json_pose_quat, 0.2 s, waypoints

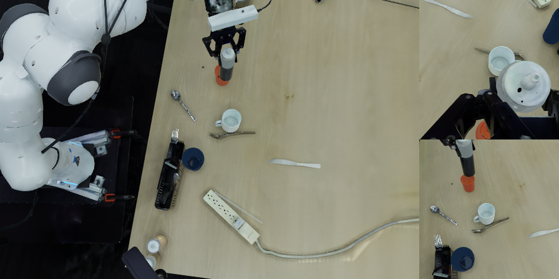R 567 317 327, 17 -55 -82, -95 -31 0, 48. Camera 513 -163 1166, 0 24 -97, 100 1 0
{"arm": {"position": [0.567, 0.317, 0.327], "rotation": [0.179, 0.772, -0.559, 0.243], "gripper": 0.048}}

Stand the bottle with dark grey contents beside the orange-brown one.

{"arm": {"position": [0.570, 0.286, 0.345], "rotation": [0.183, 0.764, -0.569, 0.241], "gripper": 0.009}}
